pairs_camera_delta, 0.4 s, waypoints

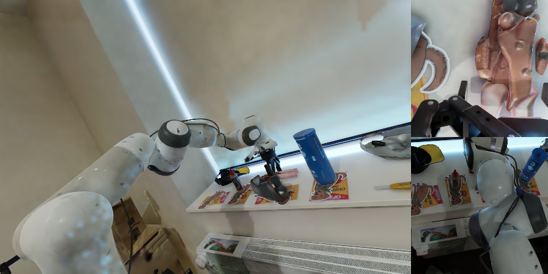R 380 207 868, 45 89 4, 56 -32 77, 87. Camera 400, -45 -89 -4

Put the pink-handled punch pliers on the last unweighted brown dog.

position x=-1 y=+0 z=+0 rotation rx=-0.3 ry=-0.2 rz=-0.1 grip=-65
